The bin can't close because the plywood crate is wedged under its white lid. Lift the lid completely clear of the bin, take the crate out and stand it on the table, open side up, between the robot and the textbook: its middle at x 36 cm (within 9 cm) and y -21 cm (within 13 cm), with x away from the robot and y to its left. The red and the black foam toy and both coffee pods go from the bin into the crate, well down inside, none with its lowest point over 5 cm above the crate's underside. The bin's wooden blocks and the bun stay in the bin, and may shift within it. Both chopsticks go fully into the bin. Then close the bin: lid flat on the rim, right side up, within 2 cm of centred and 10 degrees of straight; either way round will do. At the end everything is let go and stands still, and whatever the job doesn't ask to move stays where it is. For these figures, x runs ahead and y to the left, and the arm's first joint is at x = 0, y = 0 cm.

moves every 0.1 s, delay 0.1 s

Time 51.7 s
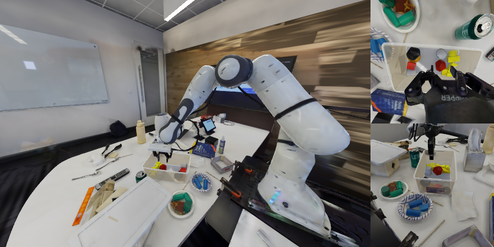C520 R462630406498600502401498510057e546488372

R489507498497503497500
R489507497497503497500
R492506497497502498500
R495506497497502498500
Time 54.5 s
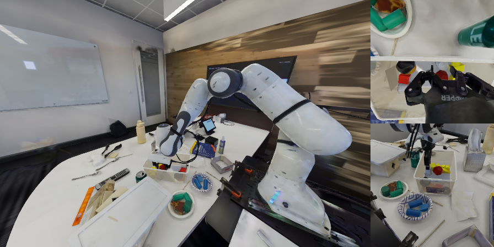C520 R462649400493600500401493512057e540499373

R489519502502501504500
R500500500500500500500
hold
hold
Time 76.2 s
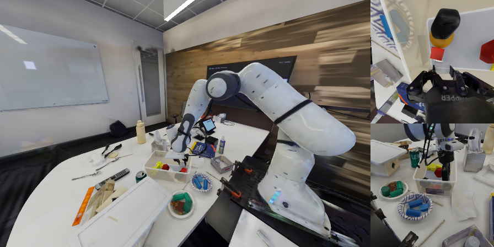C520 R497646425525596509406522526047e543494372

R515430496499507500490
R525433495499510501490
R523455493498508500490
R518470492498506499490
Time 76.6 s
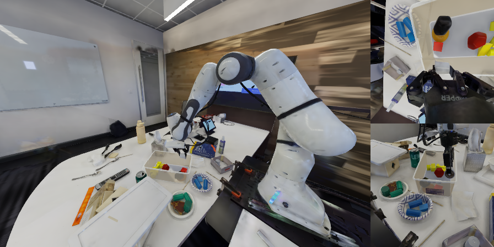C520 R500628426523597509407519533047e549482368

R511481492497504499490
R507488493497503498490
R504490494497502498490
R503490495497502498490
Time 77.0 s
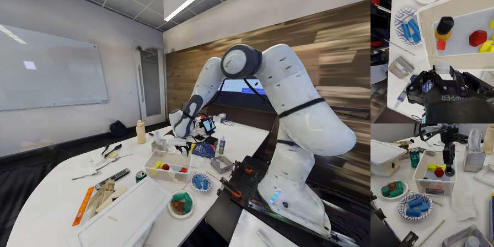C520 R503626425523597508408519535047e552478367

R501490496
R499491498
R498494499
R498498499
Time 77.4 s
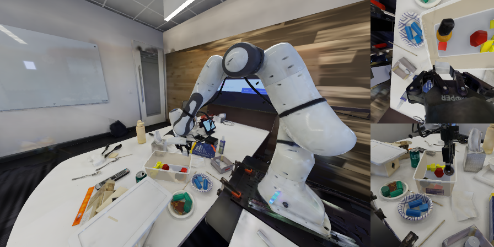C520 R503623424525597506409521537047e553477367

hold
R499503500
R499503501
R499503501
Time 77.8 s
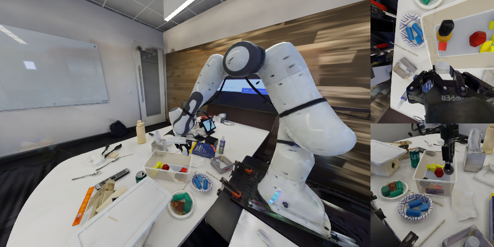C520 R503622424525597506409521536047e553476366

R499503501
R499503501
R499503501
R499503501
R499503502
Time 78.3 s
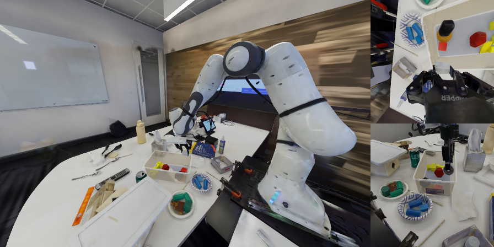C520 R503623424525597506409521536047e553476366

R499502502
R498501502
R498500502
hold
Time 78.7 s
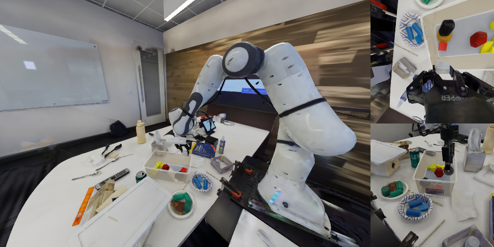C520 R503623424525597506409521535047e553477367

hold
hold
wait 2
R516498502501503502490
R530495504501505503490
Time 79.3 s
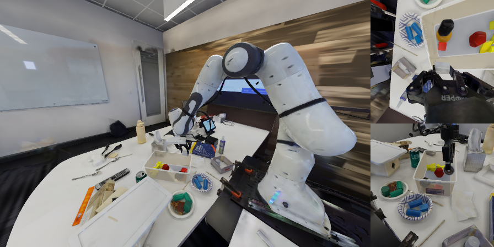C520 R503623424525597506409521536047e553476367

R543492505501507504490
R551490505502510505490
R554489502503512506490
R554490499503513507490
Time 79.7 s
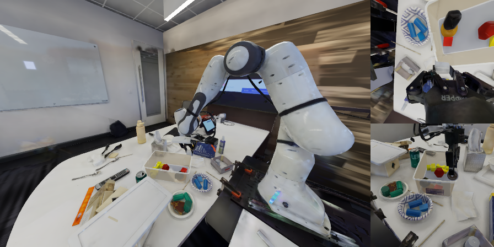C520 R515624428524597504412519543047e557474369

R539491495503510506490
R539492494503511506490
R540493495503513506490
R546495497503515507490
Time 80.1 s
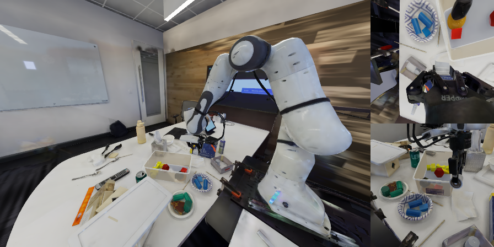C520 R527624429520598503416516552047e562470369

R537494497503512506490
R539494497503513506490
R540494496503514507490
R545495496503516507490
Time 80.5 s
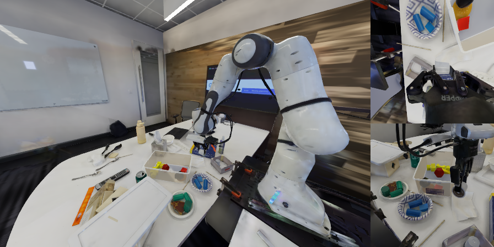C520 R539624430516599502422512562047e566468371

R535495495503513506490
R537496496503513506490
R538497497502514506490
R544499499502515507490
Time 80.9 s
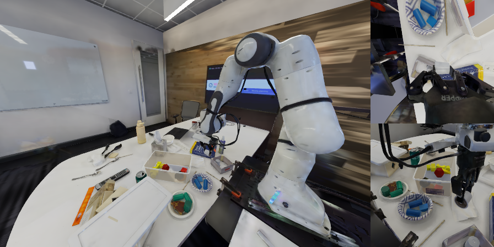C520 R550626431513599501432508572047e571467373

R534497498502511506490
R534499499502510506490
R534501498502511506490
R539503499502512506490
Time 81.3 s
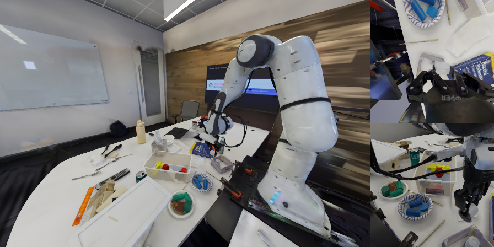C520 R561628432509600500441505581047e576467377

R531501499502509505490
R532505500502509504490
R533509500502509504490
R537514500502510505490
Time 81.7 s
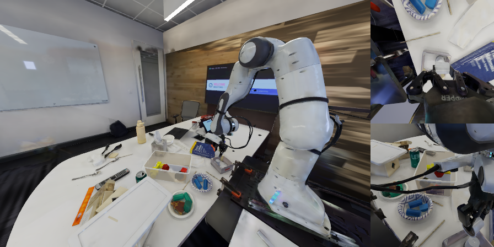C520 R572630433505600499450503587047e582467382

R530512500502507503490
R528520499502505502490
R525527498502504502490
R523532497502504502490
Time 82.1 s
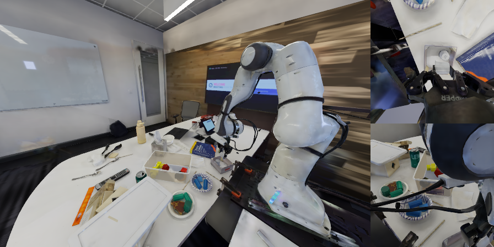C520 R581635434502600499457502590047e588470388

R519527498501503501490
R515527499
R508525501
R504524501
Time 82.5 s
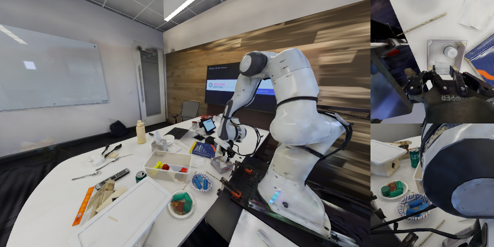C520 R587643433501600498460503591047e591476395

R503522501
R503519501
R504516501
R504513501
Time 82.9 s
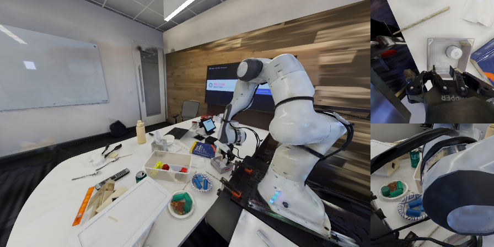C520 R588649432501600497460503591047e591481400

R503511501
R503510501
R503510501
R502507501
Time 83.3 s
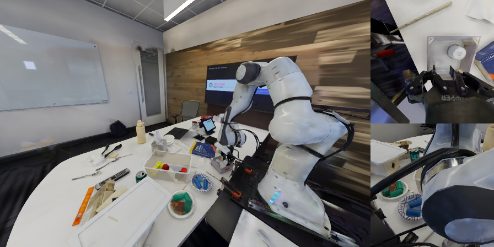C520 R589652432501600497460503592047e592484402

R502505501
R501502501
hold
hold
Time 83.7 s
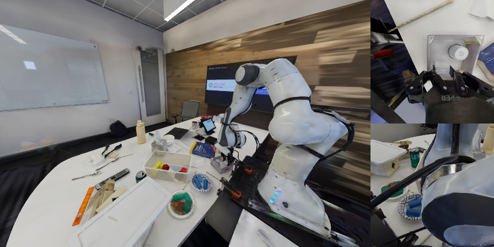C520 R589653432501600497460503592047e592485403

R501499501503499500514
R501499500502499500508
R501499498501499500508
R501499497
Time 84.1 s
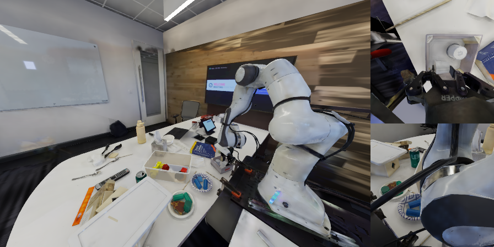C520 R589653433501600500459501591054e592486403

R501499497
R501499498
hold
hold
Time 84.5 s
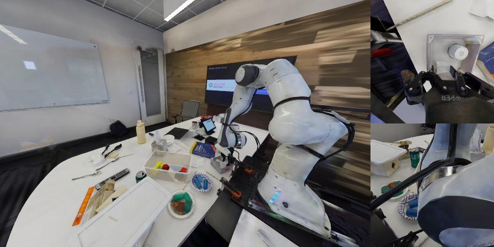C520 R589653432501600500459501591054e592486403

hold
hold
hold
hold
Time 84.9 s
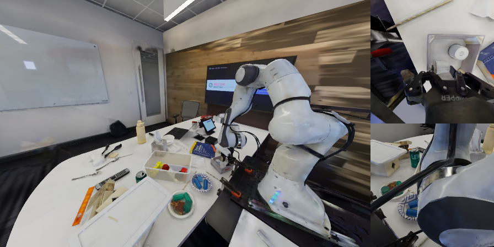C520 R589653432501600500459500591054e592485403

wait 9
R500481500
R500464500
R482451496500499500500
R466444491499498500500
R454452488498495500500
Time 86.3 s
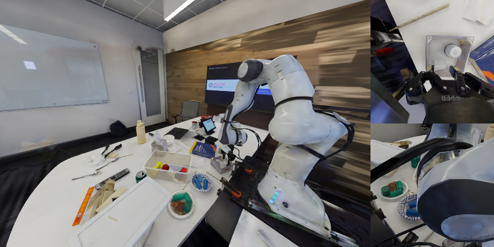C520 R586644434500600502457498590054e591478397

R449462485498492500500
R451473485498491499500
R467484488498494499500
R469488490498493499521
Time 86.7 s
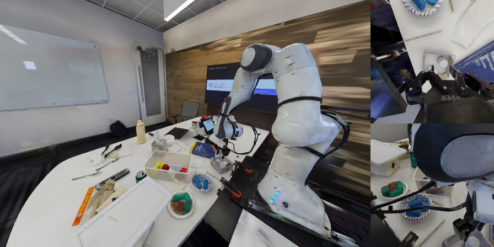C520 R570634431498600502448498585054e586470387

R467490491498492499521
R461489492499490499519
R466490494499491499511
R463490495499490500500
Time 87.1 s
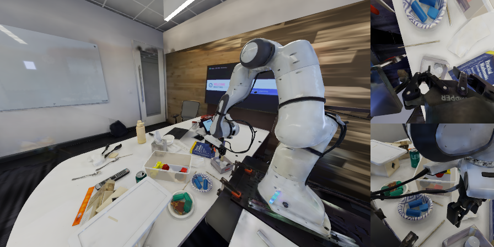C520 R560631428498600502440497580076e582467382

R461491496499488500500
R456491496499486500500
R463493497498489499500
R459495495498488500500
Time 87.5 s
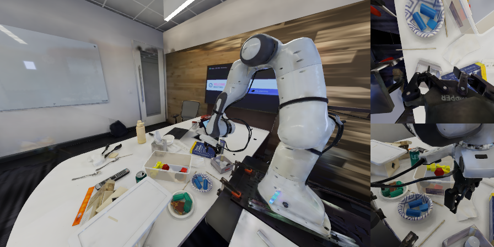C520 R550628427497600502430496572076e579466379

R457495495499486500500
R452496495499484500500
R462498496499487499500
R460499495499486499500
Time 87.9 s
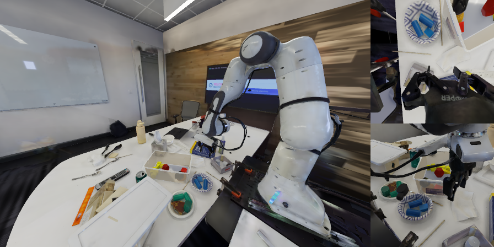C520 R538626425495600503422495562076e576466376

R458501495499484499500
R453503495499482500500
R448505494499481500500
R446509494499481499500
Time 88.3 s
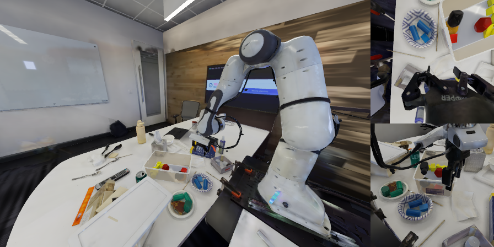C520 R527624424493600503413493549076e573467374

R446511494499481499500
R445514494499481499500
R445515495499481499500
R445516495500481499500
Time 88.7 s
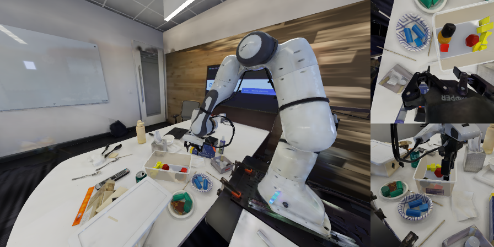C520 R512624421492600503406491533076e568469374

R458515497499485499500
R457516496499486499500
R455517495500485499500
R449517495500484499500
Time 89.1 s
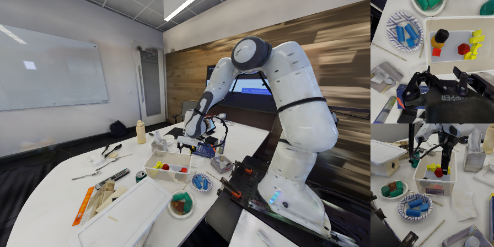C520 R500625420490599503402490519076e564473375

R457517494500487498500
R456518494499487498500
R454519494500487498500
R451519494500486498500
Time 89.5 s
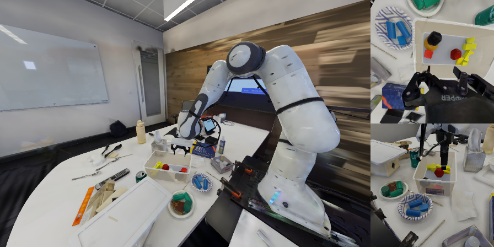C520 R489627419490599503401489507076e559477376

R457518494500488498500
R460519494499490498500
R465519495499492498500
R469518496499493498500
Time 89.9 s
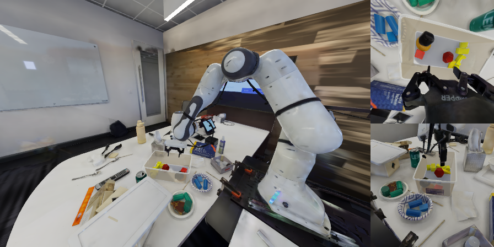C520 R478629418489599503401489498076e554481376

R472517496499494498500
R476516495499494498500
R479515495499495498500
R481515495499495498500
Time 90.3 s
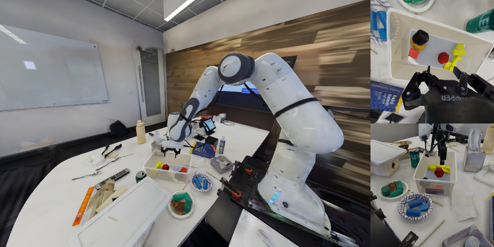C520 R473630418489599503401489494076e552485377

R482514494499496498500
R483514494499496498500
R483514494499496498500
R486513494499496498500
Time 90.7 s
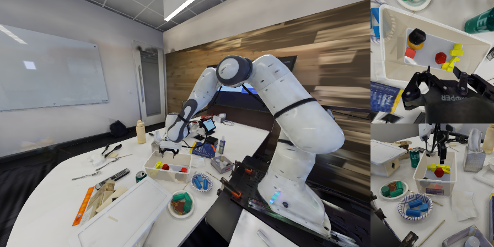C520 R470631418488599503401488492076e550486377

R489512494499497498500
R491512494499497498500
R493511494499497497500
R493511494499497497500
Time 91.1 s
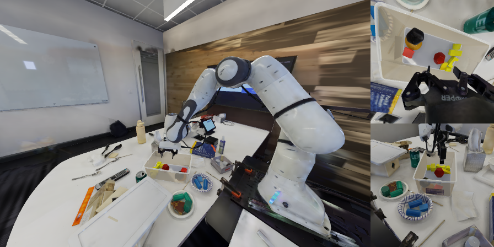C520 R468631417488599503401488491076e550488377

R493511494499497498500
R494510496
R496508498
R499504500
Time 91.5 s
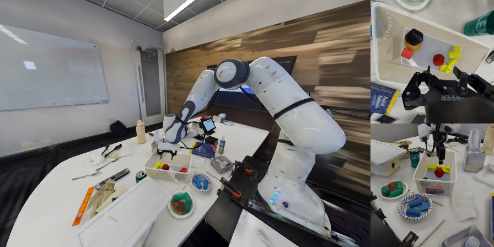C520 R467634416489599502401490489076e548489377

hold
R501498502
R501497501
R502498500
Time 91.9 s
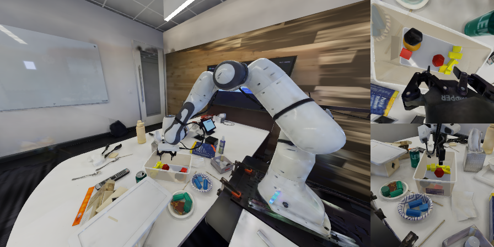C520 R466635416490599502401490489076e548490377

R502498499
R502498499
R502498499
R502498499
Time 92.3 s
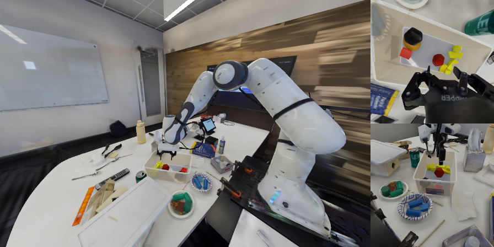C520 R466635416490599502401490489076e548491377

R502498499
R502498499
R500513500
R498528501
R496542502
R494540503
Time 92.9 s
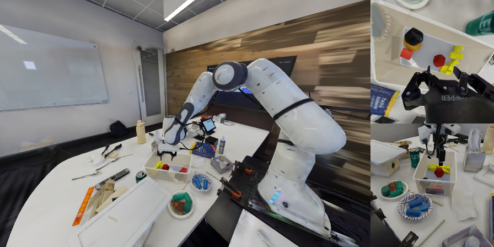C520 R468638416491600501401492489076e546493377

R488545505
R485548506
R484550507501501503500
R485540507502501503500
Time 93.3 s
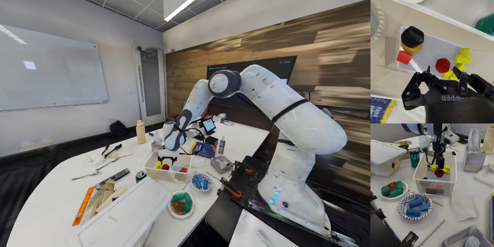C520 R468649415493600500401493489076e543500379

R486527507502500503500
R487516506502500504500
R487508505501501504500
R489506505501501503500
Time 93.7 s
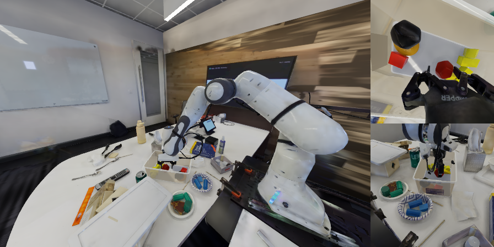C520 R467654416493600501401493489076e541506379

R491506504501501503500
R493507503501500503460
R496507501501500502460
R498505500500500501460
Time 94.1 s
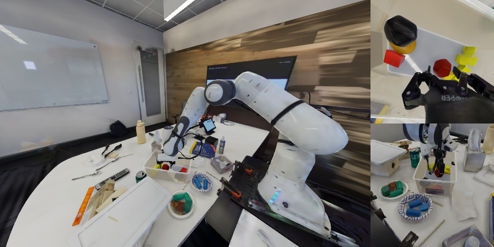C520 R465656417490600502401491489064e541507380

R499502500500500500460
R499499500500500500460
R500499500500500500460
R500500499500500500460
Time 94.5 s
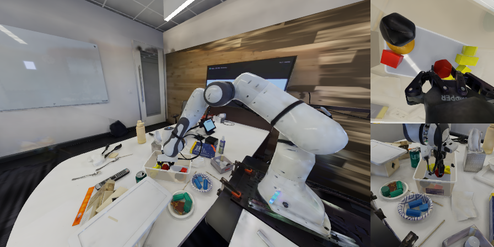C520 R464656417490599502401490489055e540508380

R501500499500500500460
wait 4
R502480499
R503460499
R514439500499499500490
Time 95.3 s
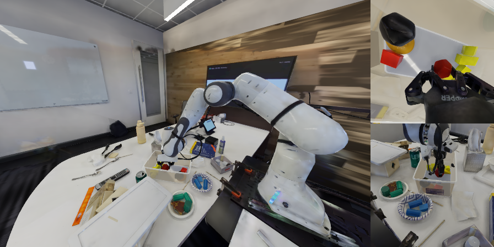C520 R463655418489599503401490489055e542505379

R527424499498497499490
R530437496497497498490
R530456494497497497490
R525475491497498497490
